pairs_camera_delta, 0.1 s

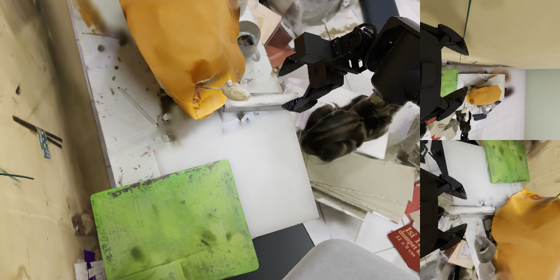R 171 -118 999, -53 23 81, -4 -97 25, 75. L -293 -61 398, -17 -33 93, 95 -29 7, 92. Camera 1029, 0 -25 -97

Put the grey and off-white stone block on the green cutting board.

R: position x=-17 y=+12 z=+25 rotation rx=-0.4 ry=-0.3 rz=-0.7
